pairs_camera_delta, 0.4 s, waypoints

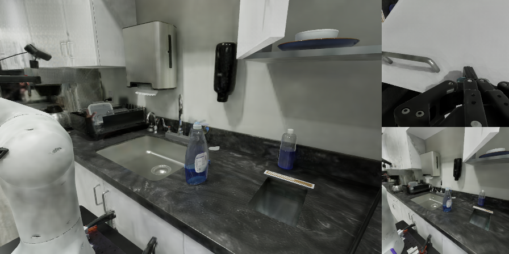R 98 -366 221, 66 25 71, 35 -94 0, 0. Camera 558, 1 -96 -27

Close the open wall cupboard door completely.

position x=+70 y=-1 z=-9 rotation rx=-1.7 ry=+1.2 rz=-1.7 grip=+1
